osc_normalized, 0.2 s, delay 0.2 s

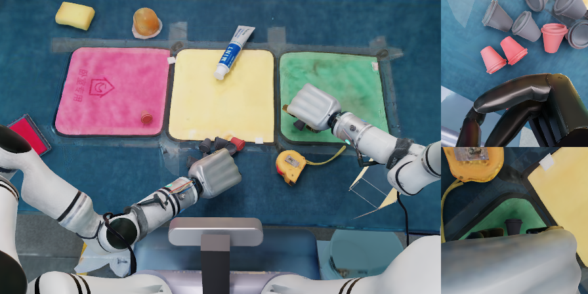R 443 -195 45, 10 11 -99, 64 76 15, 34, tips -9 95 124, -22 123 149, -26 80 93, -40 82 78, -56 82 70. L 275 12 42, -1 0 -100, 50 -87 0, 33, tips 12 95 124, 31 123 145, 28 79 83, 42 83 73, 66 79 80. Camera -3 -16 874, 41 2 -91, 2 -100 -2

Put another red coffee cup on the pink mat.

[-0.104, 0.282, 0.003, -0.001, -0.013, -0.243, 0.08, -0.003, -0.009, 0.015, 0.001, 0.021, 0.005, 0.000, 0.000, 0.000, 0.000, 0.000, 0.000, 0.000, 0.000, 0.000, 0.134, 0.152, 0.018, -0.005, 0.007, 0.012, 0.64, 0.000, 0.000, 0.000, 0.000, 0.000, 0.000, 0.000, 0.000, 0.000, 0.000, 0.000, 0.000, 0.000, 0.000, 0.000]
